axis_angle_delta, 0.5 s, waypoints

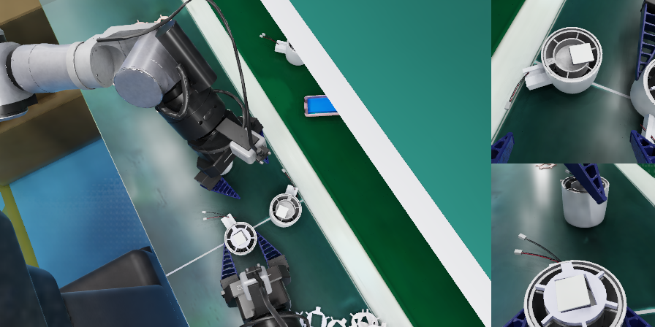R 290 11 37, 12 94 -31, 99 -13 1, 60. L 361 101 88, 27 -63 -73, -92 -39 0, 87. Camera 265 -53 745, 15 27 -95, 88 -48 0

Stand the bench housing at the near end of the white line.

right position: -0.1 0.0 -0.2; rotation: -0.75 0.56 0.35 0.3; gripper: 4.9
left position: -5.4 12.1 -0.4; rotation: 0.03 0.00 1.00 6.9; gripper: 8.8
